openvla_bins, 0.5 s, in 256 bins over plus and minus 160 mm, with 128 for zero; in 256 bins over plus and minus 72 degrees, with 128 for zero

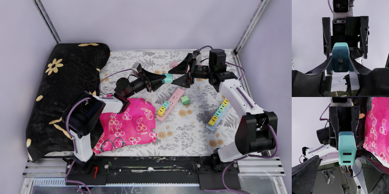R 120 -92 844, -92 -13 38, 26 52 81, 72. L 79 -85 868, 87 -49 5, -25 -53 -81, 27. Camera 964, -1 -51 -86

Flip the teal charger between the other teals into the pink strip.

128 128 128 128 128 128 166 128 128 128 128 128 128 38
